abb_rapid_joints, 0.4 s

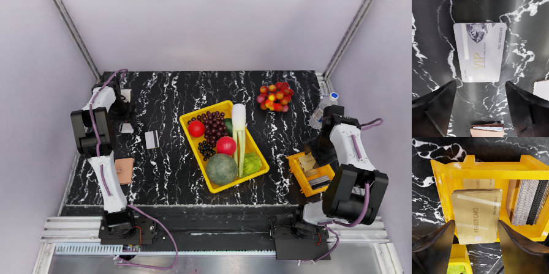R joints -15 82 59 -61 12 55, 231 -376 102, 6 -23 -97, -95 -31 1, 55. L joints 9 128 101 -53 2 10, 430 381 27, 17 0 -99, -1 -100 0, 65. Camera -172 14 963, 50 1 -86, 0 -100 -1
T_ROB_R: MoveAbsJ [-15.4,81.9,59.1,-60.6,12.0,55.5], vmax, fine, tool0;
T_ROB_R: g_MoveTo 55.3;
T_ROB_L: MoveAbsJ [9.1,128.4,101.2,-53.3,1.7,9.6], vmax, fine, tool0;
T_ROB_L: g_MoveTo 65.5;

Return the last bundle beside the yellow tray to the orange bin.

T_ROB_R: MoveAbsJ [-15.4,82.7,55.5,-56.4,12.2,55.4], vmax, fine, tool0;
T_ROB_R: g_MoveTo 44.8;
T_ROB_L: g_MoveTo 66.3;
